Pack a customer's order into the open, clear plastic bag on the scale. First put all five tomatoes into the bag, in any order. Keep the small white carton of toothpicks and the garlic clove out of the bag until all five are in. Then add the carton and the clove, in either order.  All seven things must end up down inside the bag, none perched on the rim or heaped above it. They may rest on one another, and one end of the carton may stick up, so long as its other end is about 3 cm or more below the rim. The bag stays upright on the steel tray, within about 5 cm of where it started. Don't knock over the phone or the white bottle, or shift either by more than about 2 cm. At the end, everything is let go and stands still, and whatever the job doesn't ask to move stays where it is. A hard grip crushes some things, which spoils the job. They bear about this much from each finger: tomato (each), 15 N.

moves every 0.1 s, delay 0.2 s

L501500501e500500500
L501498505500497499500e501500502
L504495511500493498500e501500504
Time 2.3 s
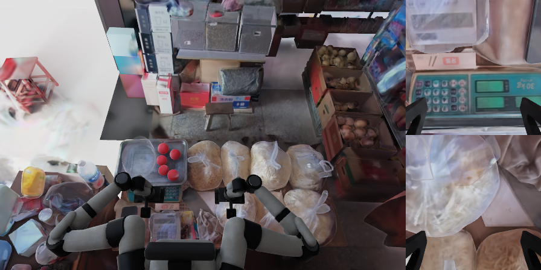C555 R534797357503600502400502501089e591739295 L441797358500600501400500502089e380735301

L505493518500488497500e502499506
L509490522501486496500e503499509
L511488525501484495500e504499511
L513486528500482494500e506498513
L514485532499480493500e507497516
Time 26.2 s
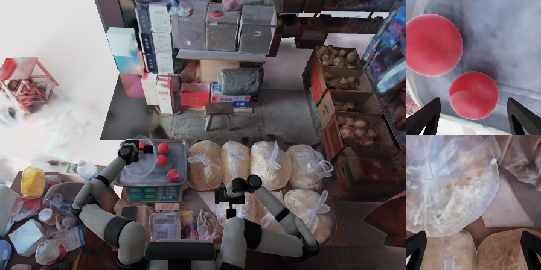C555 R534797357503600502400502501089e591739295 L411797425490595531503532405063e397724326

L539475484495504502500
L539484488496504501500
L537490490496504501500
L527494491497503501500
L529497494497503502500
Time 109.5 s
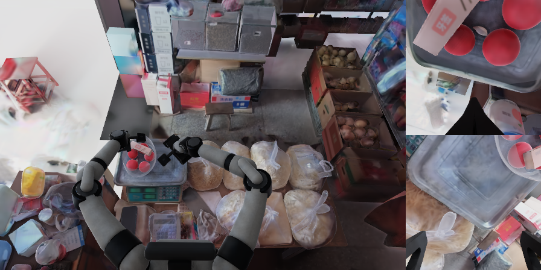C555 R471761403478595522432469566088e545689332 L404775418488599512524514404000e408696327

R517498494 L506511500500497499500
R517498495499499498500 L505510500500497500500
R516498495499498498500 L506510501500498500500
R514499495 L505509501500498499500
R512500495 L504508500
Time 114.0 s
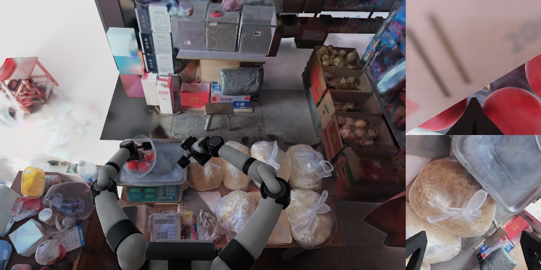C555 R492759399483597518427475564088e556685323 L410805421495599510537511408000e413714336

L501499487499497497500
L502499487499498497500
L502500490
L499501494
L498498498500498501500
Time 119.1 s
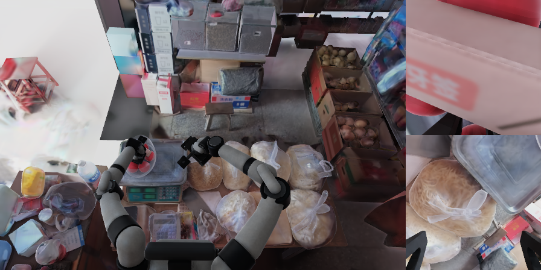C555 R492759399483597518427475564088e556685323 L411809421484596523593522470020e415725339

L500505498
L499504498
L500504498
L500504498
L500504498
L500503498
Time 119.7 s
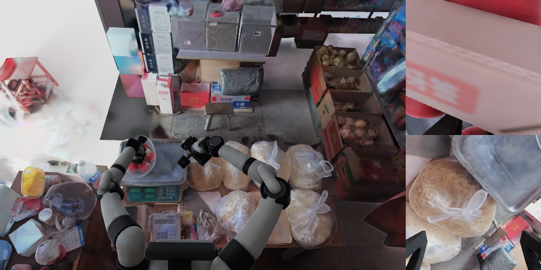C555 R492759399483597518427475564088e556685323 L411809422484596523593522470020e415726339

L500502499
L500502499
L500502499
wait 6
L500502499
L500504500
L500503500500500500495
L499503499500500500495
L499502498500500500494
L499502498499500500494
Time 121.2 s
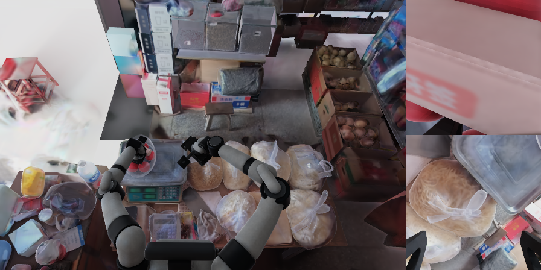C555 R492759399483597518427475564088e556685323 L411810422485596523593522470018e415726340

L499501498499500500494
L498501498500500500495
L498500499500500500495
L498501498499500500495
L499500499500500501495
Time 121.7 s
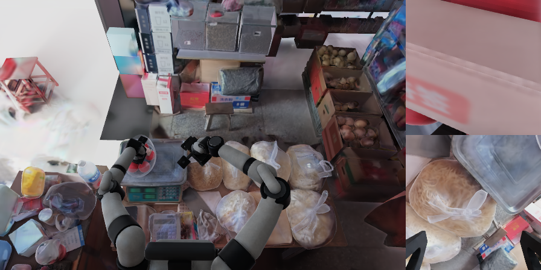C555 R492759399483597518427475564088e556685323 L412810422485596524593522469012e415726340

L500500499500500500507
hold
hold
hold
L501495498
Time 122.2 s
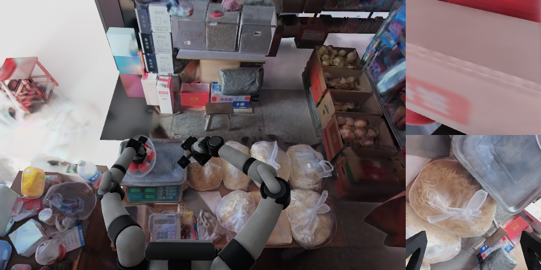C555 R492759399483597518427475564088e556685323 L412810422486596524593522469012e415726339

L503489497
L504481496
L504474499
L505465501
L506457503503500501500
L505466507503500501500
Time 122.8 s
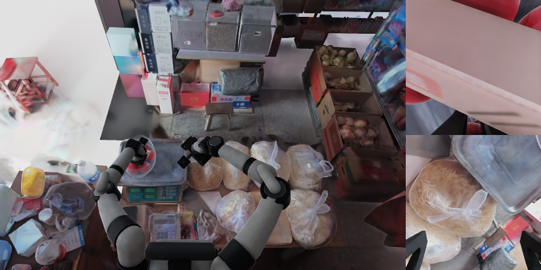C555 R492759399483597518427475564088e556685323 L414807418486597520593520469012e412725338

L501478509503500501500
L501487508503500501500
L502489508
L503489508
L503490507
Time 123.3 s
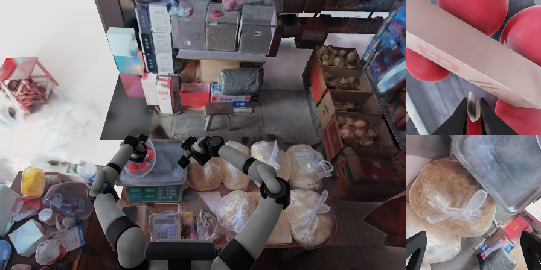C555 R492759399483597518427475564088e556685323 L414800417485597521593521469012e410721337

L502492505
L501493505
L502494504
L502497503
hold
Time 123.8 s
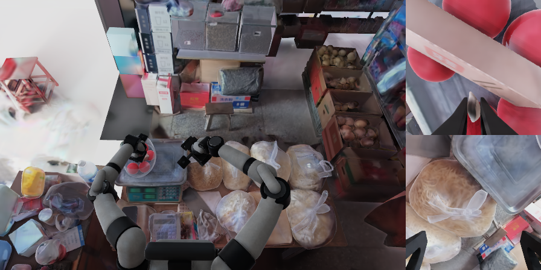C555 R492759399483597518427475564088e556685323 L414798418485596522593522470012e410721337

hold
hold
hold
L494505500499496498500
L488509499498492497500
L485516499497491497500
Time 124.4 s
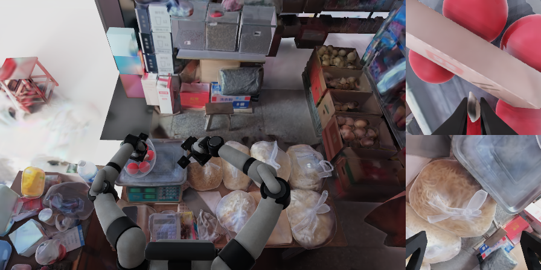C555 R492759399483597518427475564088e556685323 L415798419485596523593522470012e411721337

L486523498496493497500
L493523498497497498500
L497518499
L499514500
L500512500e508502504
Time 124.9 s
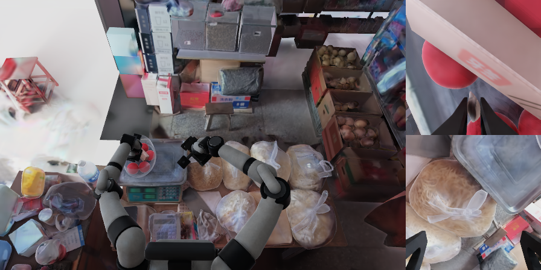C555 R492759399483597518427475564088e556685323 L408804420485597518596518480012e415723340

L500509499e506500503
L501505499
L501500501500500499514
L500500500500500500507
hold
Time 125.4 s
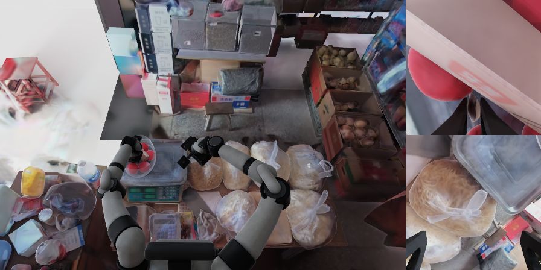C555 R492759399483597518427475564088e556685323 L408807420486597518597517480014e417724341

hold
hold
hold
hold
L502491498
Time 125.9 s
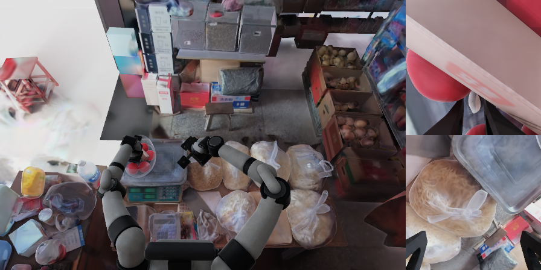C555 R492759399483597518427475564088e556685323 L408807420487598518597517480019e416723340

L503481496
L503466495
L501458494
L502450492500500501506
L503446490500500500506
L504445491500500500534e497460489
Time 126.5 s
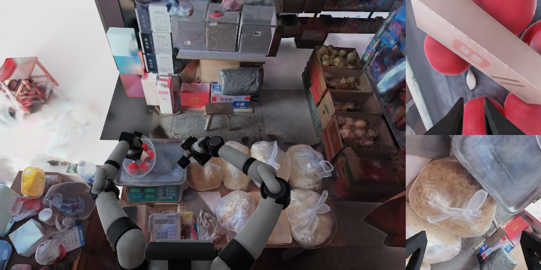C555 R492759399483597518427475564088e556685323 L411794418487598518597516480020e412717338

L502447491500499501531e503458490
L501466497501499501518
L500484501
L498502498
L498505497
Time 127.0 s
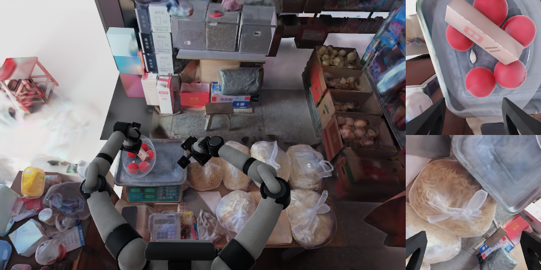C555 R492759399483597518427475564088e556685323 L414772415487597519597517480054e411703334

L499504497
L500504497
L499503498
L499502499
hold
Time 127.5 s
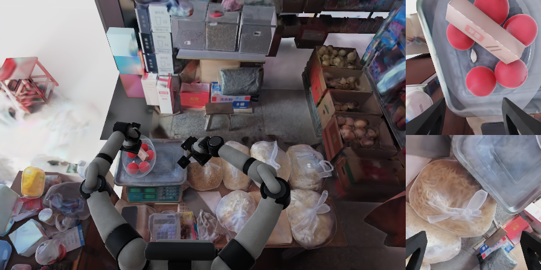C555 R492759399483597518427475564088e556685323 L413773415487597518597517480054e411703334

hold
hold
hold
hold
hold
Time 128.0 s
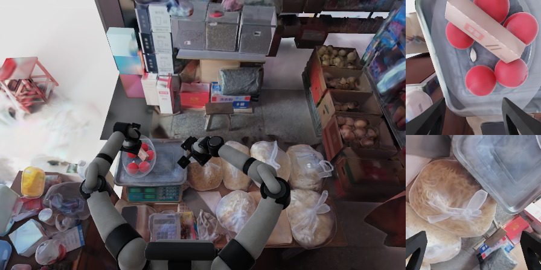C555 R492759399483597518427475564088e556685323 L413773414487598518597517480054e411703334

hold
hold
hold
hold
hold
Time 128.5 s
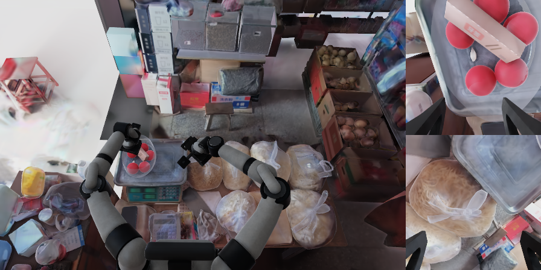C555 R492759399483597518427475564088e556685323 L413773414487598518597517480054e411703334

hold
hold
hold
hold
hold
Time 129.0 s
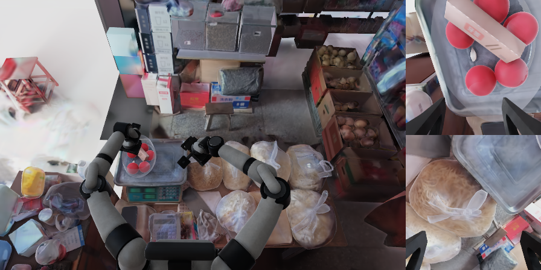C555 R492759399483597518427475564088e556685323 L413773414487598518597517480054e411703334

done
